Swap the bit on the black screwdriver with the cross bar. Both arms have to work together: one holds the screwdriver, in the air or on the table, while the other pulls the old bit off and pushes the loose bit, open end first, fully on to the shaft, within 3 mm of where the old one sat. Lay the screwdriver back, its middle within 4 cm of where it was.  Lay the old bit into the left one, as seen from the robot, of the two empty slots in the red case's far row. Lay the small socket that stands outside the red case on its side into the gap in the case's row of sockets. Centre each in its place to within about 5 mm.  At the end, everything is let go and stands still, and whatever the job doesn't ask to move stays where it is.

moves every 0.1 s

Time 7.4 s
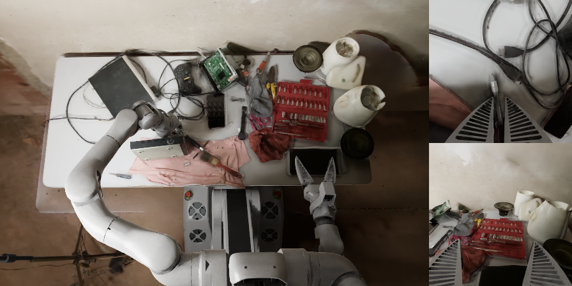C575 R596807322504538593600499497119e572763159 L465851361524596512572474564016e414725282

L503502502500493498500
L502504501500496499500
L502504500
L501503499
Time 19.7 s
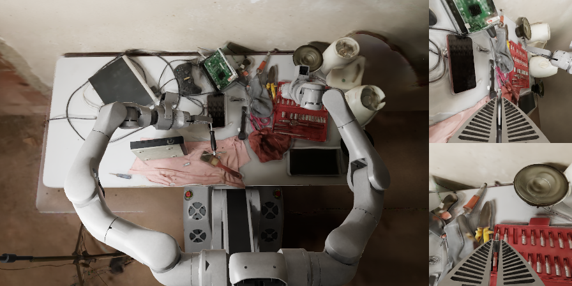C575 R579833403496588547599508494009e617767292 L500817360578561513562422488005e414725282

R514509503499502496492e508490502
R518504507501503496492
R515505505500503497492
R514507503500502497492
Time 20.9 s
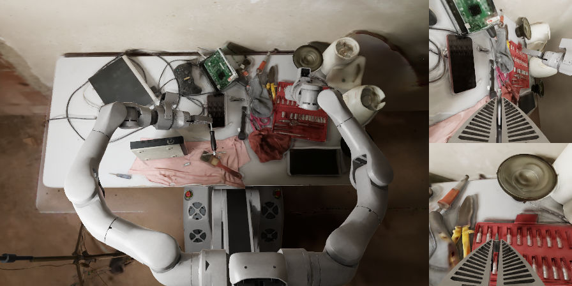C575 R588842404505589546599500489009e619763293 L500817360578561513562422488005e414725282

R504500502e505493501
R504494505
R503496503
R503498500
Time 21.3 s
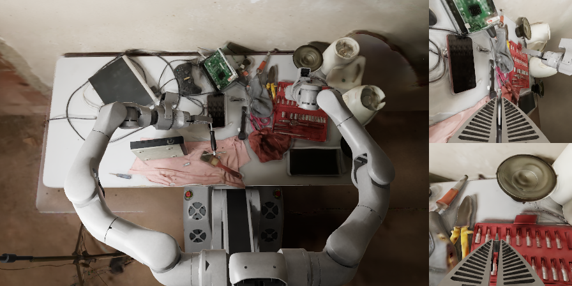C575 R588841405505589546599500489009e620762293 L500817360578561513562422488005e414725282

R503498500
R502499501
hold
hold
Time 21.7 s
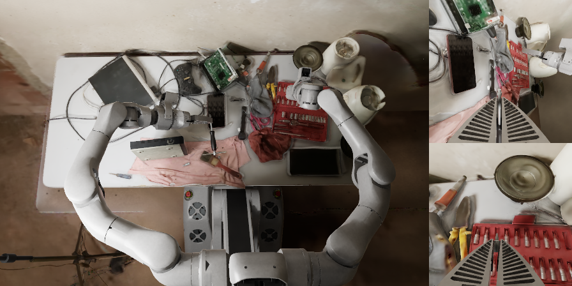C575 R589841405505589546599500489009e620761293 L500817360578561513562422488005e414725282

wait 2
R500507504
R500512507
R501512508
R501508506
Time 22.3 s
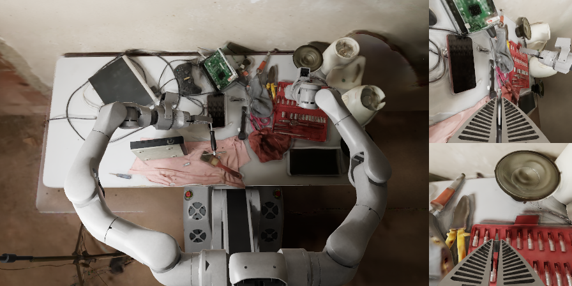C575 R588845407505589546599500489009e618762294 L500817360578561513562422488005e414725282

R501506505
R502506505
R502506505
R502505504
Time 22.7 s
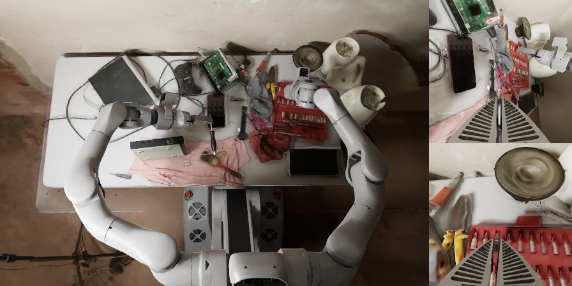C575 R589848408505589546599500488009e616762295 L500817360578561513562422488005e414725282

R502503503e501495502
R502503503e501494502
R502499506
R501502504
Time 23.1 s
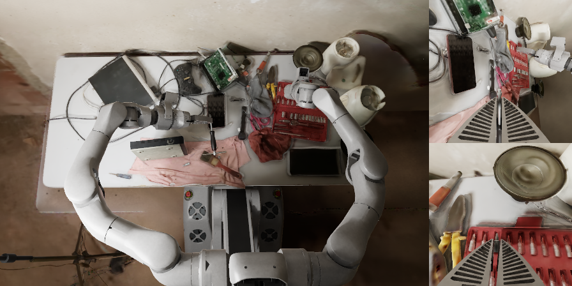C575 R589849409505589546599500488009e616761295 L500817360578561513562422488005e414725282

R500503502
R502501501
R502500501500500499514
R502500501500500499510
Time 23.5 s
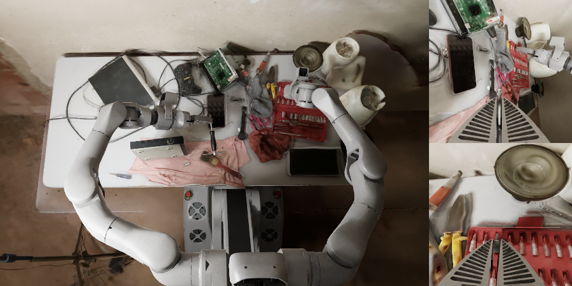C575 R589850410505589546599500488013e615761296 L500817360578561513562422488005e414725282

R502500500500500499507
R502500500
hold
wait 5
R496484495500498499500
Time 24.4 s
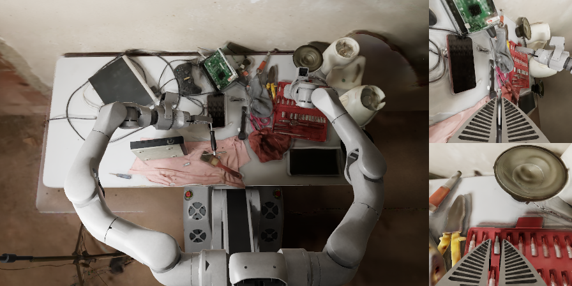C575 R589849409506589546599499489017e616761296 L500817360578561513562422488005e414725282

R492468490500495499500
R477459487500488501500
R468459484500483500500
R466467483500484499500
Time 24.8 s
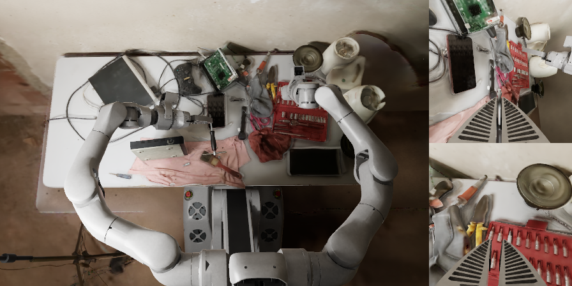C575 R580835403500589546600497507017e621756295 L500817360578561513562422488005e414725282

R469475484500486499500
R471480484500487499500
R481487490500492500500
R480490489500493500500
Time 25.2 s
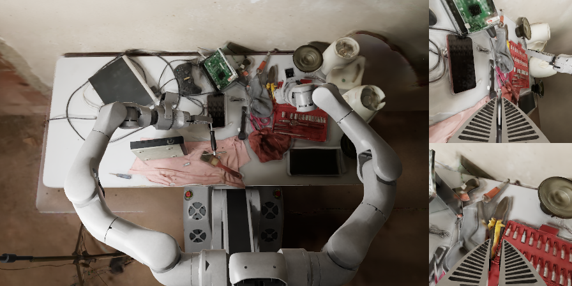C575 R570829398495589546597495522017e622753296 L500817360578561513562422488005e414725282

R473489483500490499500e504488503
R469487480499487498500e503485504
R480486491500492499500
R478489488500492499500
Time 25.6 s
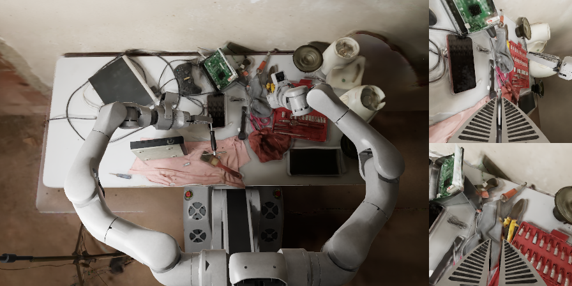C575 R561825392491589544593492535017e622749297 L500817360578561513562422488005e414725282

R472492480500489498500
R468491477499488498500e500486505
R479494484499492499500e501484504
R478487489501492500500
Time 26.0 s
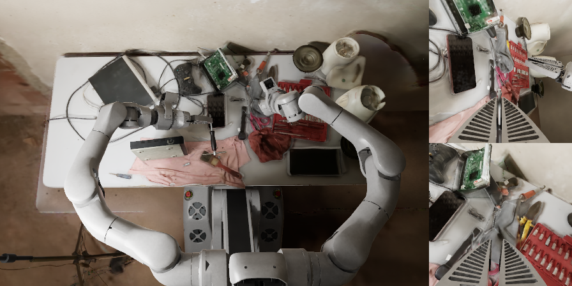C575 R552823384488590542587489548017e622745299 L500817360578561513562422488005e414725282

R473489482500490499500
R469492476499488497500
R478494483500491498500e497484506
R478493483500491499500e498481505
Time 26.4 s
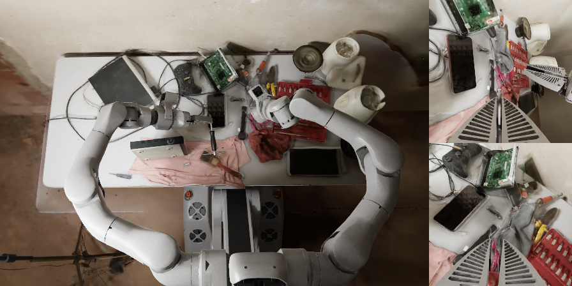C575 R543821376486591540579486560017e620741301 L500817360578561513562422488005e414725282

R474486484501490498500
R470488479500488498500
R478494482499491499500
R479494481500492498505e494481506
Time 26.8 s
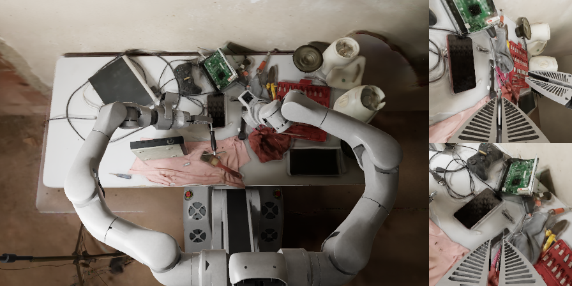C575 R534818369484591538570483570018e617737303 L500817360578561513562422488005e414725282

R475492477500490497505e491476507
R468485477500488498500
R478491484500491499500
R480495480499491498511
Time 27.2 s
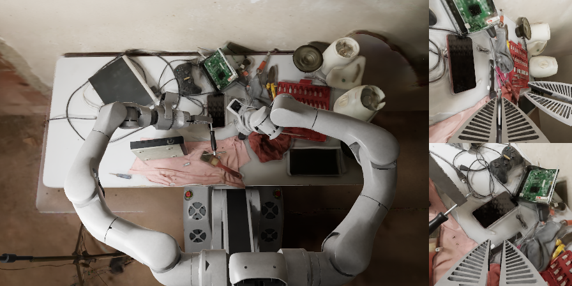C575 R525815361482592536559481579023e613730306 L500817360578561513562422488005e414725282

R476493476500489497511e487480506
R471492472499488497506e484476506
R479490482500492499500
R481493481500492499500
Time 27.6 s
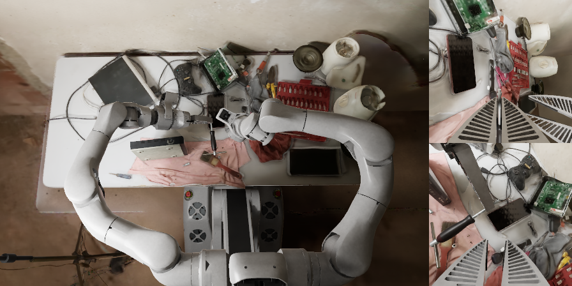C575 R517813353481592533547479586029e607724308 L500817360578561513562422488005e414725282

R478496473499489497500
R473495470499487497500e479481505
R480495479500491498500e486481503
R482495483502492498500
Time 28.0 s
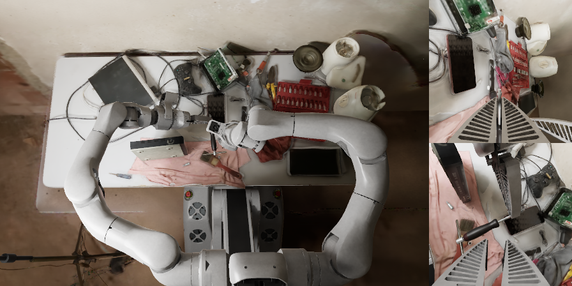C575 R509812344480593530533477592029e601719310 L500817360578561513562422488005e414725282

R477497476501489497500
R474499470500487497500
R483498482500492498500
R485504482500492498500e484486500
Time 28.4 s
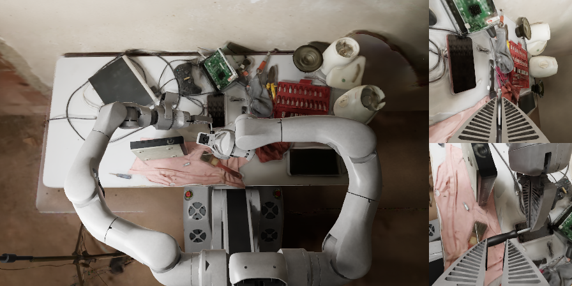C575 R502812335480594528519476595029e593717311 L500817360578561513562422488005e414725282

R481509476500489497500e478486500
R477509474501487496500
R478516475501487496500
R481522475501488496500
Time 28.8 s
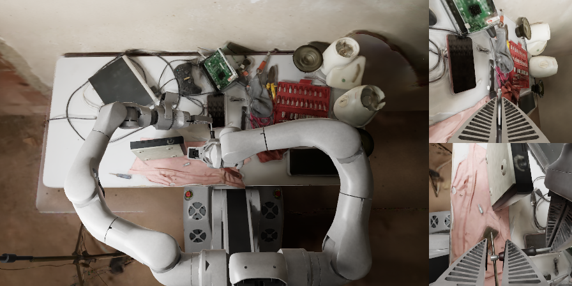C575 R494817326481594527502473596029e584715311 L500817360578561513562422488005e414725282

R482526473500488496500e472500498
R489517482499492497500e482491497
R486513489501492498500
R482522490502490497500
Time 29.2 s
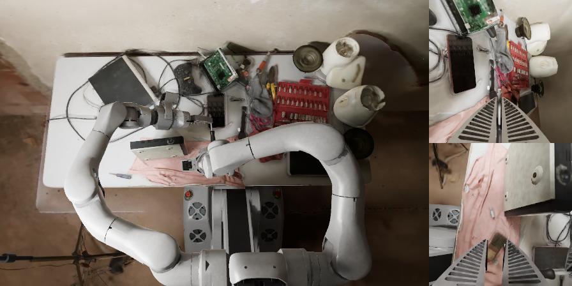C575 R489825321482595526487472595029e575715310 L500817360578561513562422488005e414725282

R484525484500491497500
R484526487500491497500
R483525493501492497500e476507495
R488518493500495498500e481501495
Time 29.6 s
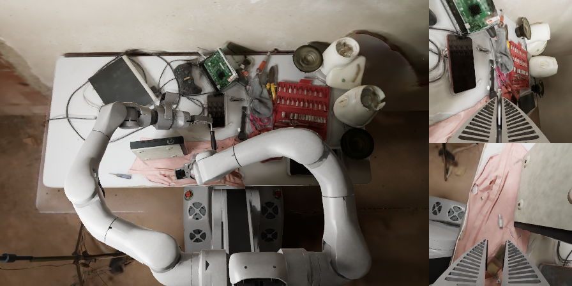C575 R483835317483595525475471592029e566720308 L500817360578561513562422488005e414725282

R486511498500495499500
R487511502501496499500
R488511500500497499500
R492508496
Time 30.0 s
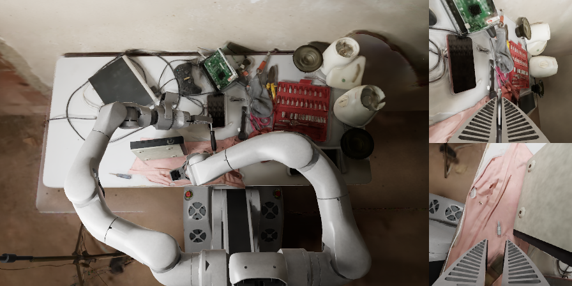C575 R479839319484595526470470591030e561721307 L500817360578561513562422488005e414725282

R493506497500498500500
R494507498
R494507498
R494506498499499500500
